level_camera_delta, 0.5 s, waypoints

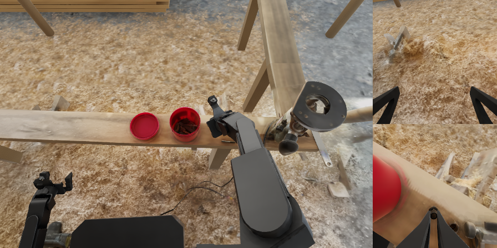R 93 697 315, -23 88 41, 88 1 48, 9. L -639 933 157, -13 56 82, 99 14 6, 99. Base. Camera 732, -2 91 41, 100 3 0

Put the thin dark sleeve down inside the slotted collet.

R499504500500500501493 L500500500 B500500500
